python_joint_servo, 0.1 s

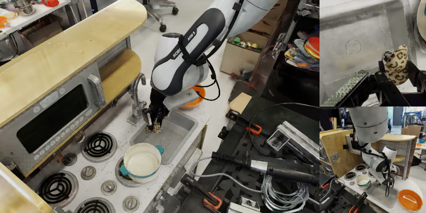R joints -31 65 22 -99 -12 156 1, 596 -36 141, -1 29 -96, 17 94 28, 38. Camera 236 403 867, 41 -53 -74, -79 -61 0
arm.servo_j([-0.540, 1.136, 0.385, -1.730, -0.207, 2.718, 0.010])
arm.gripper.move(0.038)

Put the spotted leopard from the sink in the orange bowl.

arm.servo_j([-0.535, 1.120, 0.372, -1.733, -0.214, 2.712, 0.017])
arm.gripper.move(0.000)
